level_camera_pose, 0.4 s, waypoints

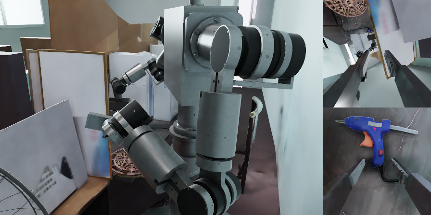R -275 645 1580, 4 94 34, 100 -1 -9, 46. L -188 345 814, -24 27 93, -94 -30 -16, 26. Base. Camera 704, 0 34 94, 100 0 0
R431661645504594534600499491046 L453586453476527593406470484026 B500500500

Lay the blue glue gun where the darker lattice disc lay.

R443650635506594533600497492046 L453586453476526593406470484025
